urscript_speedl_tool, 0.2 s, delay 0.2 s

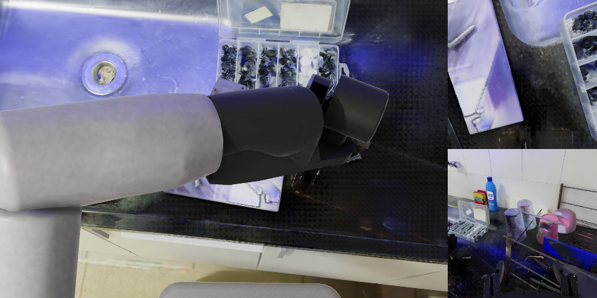R 451 621 91, -31 27 91, 95 1 32, 70. L 99 839 207, 0 100 1, 39 -1 92, 17. Camera 861, -4 96 27, 100 4 0

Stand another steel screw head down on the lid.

speedl(in_tool([0.000, 0.000, 0.000, 0.00, 0.00, 0.00]), a=5) # right
rq_move(0) # right
speedl(in_tool([0.126, -0.049, -0.044, 0.12, -0.17, 0.36]), a=5) # left
rq_move(193) # left
